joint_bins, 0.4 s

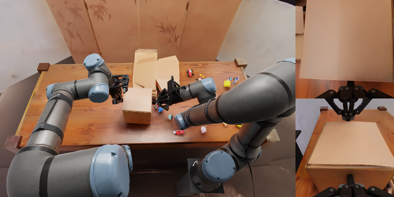R joints -61 -101 -147 14 135 -45, 342 -26 135, 2 82 -57, 100 -2 1, 1. L joints -78 -72 -132 -68 76 102, 347 147 149, 0 -26 -97, -100 1 0, 0. Camera -159 7 983, 53 0 -85, 1 -100 0

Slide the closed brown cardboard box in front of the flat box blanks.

126 127 127 128 129 125 0 126 127 127 131 128 126 0
